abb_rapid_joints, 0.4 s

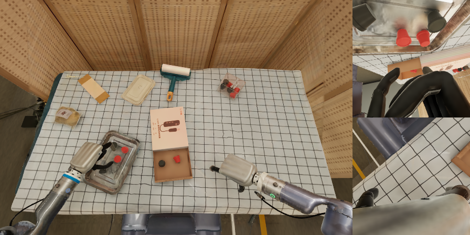R joints 41 -57 -1 -99 -116 37 10, 279 -212 101, -34 12 -93, 61 78 -12, 106, tips -3 66 143, -4 161 140, -23 81 103, -33 82 79, -50 83 72. L joints -29 -80 5 -89 75 69 5, 354 241 89, 6 -76 -65, 98 -7 17, 38, tips 17 91 121, 37 122 142, 35 78 87, 45 82 70, 57 85 57. Camera 265 -19 748, 37 1 -93, 2 -100 0
T_ROB_R: MoveAbsJ [40.9,-56.7,-0.9,-98.9,-115.9,36.5,10.5], vmax, fine, tool0;
T_ROB_R: g_MoveTo 105.9;
T_ROB_R: Set_thumb [-3.5,66.4,142.9];
T_ROB_R: Set_index [-3.6,160.5,140.2];
T_ROB_R: Set_middle [-23.1,80.7,103.2];
T_ROB_R: Set_ring [-33.2,82.4,79.1];
T_ROB_R: Set_little [-50.0,83.1,71.7];
T_ROB_L: MoveAbsJ [-29.0,-79.9,4.8,-88.9,75.5,69.3,4.7], vmax, fine, tool0;
T_ROB_L: g_MoveTo 38.2;
T_ROB_L: Set_thumb [16.8,90.6,121.0];
T_ROB_L: Set_index [37.3,122.4,141.6];
T_ROB_L: Set_middle [35.1,78.2,87.2];
T_ROB_L: Set_ring [44.5,82.2,70.4];
T_ROB_L: Set_little [56.8,84.6,57.0];

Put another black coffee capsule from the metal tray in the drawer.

T_ROB_R: g_MoveTo 106.0;
T_ROB_R: Set_thumb [-3.4,66.4,142.9];
T_ROB_R: Set_index [-3.6,160.6,140.2];
T_ROB_L: MoveAbsJ [-38.6,-70.6,2.9,-92.4,65.8,57.0,5.2], vmax, fine, tool0;
T_ROB_L: g_MoveTo 47.1;
T_ROB_L: Set_index [37.3,123.0,141.8];
